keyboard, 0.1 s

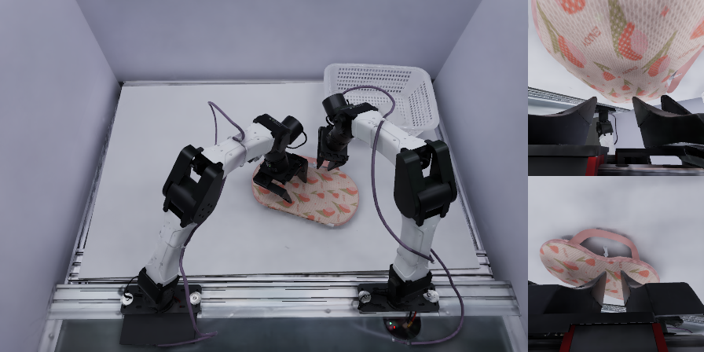R 178 884 539, -16 97 21, 98 18 -8, 30. L 86 884 458, 22 97 -9, 58 -6 81, 75. Camera 954, 0 87 49, 100 0 0

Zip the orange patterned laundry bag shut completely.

R> x1 L> a1
